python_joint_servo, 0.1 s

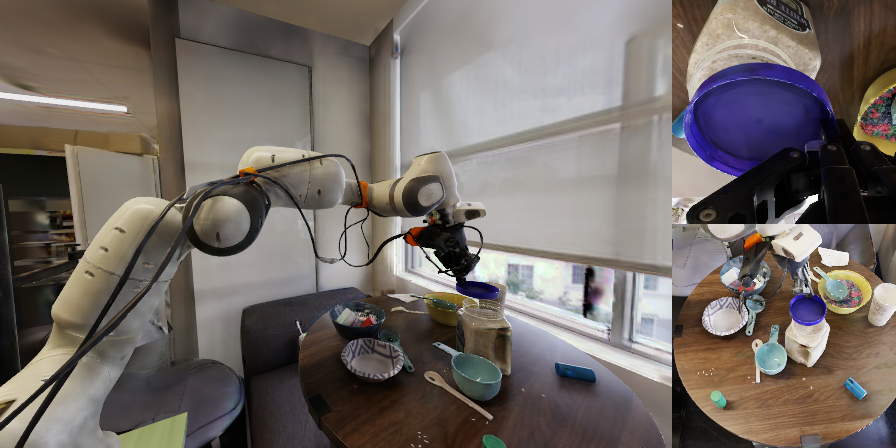R joints -3 29 -1 -68 -1 117 4, 788 -45 199, 34 -3 -94, 9 100 0, 4. Camera 214 -458 403, 44 90 -8, 90 -44 -2
arm.servo_j([-0.046, 0.503, -0.010, -1.194, -0.020, 2.050, 0.062])
arm.gripper.move(0.004)

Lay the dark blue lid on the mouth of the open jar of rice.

arm.servo_j([-0.071, 0.520, -0.010, -1.223, -0.007, 2.114, 0.027])
arm.gripper.move(0.000)
